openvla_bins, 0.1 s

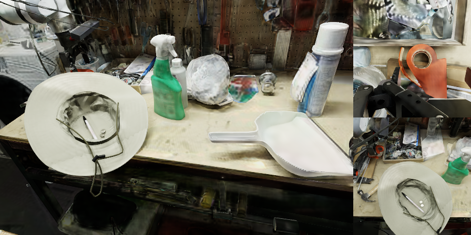R -398 -207 961, 13 75 65, -24 66 -71, 88. Camera 430, -9 -82 -57

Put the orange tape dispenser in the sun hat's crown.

128 128 128 128 128 128 253
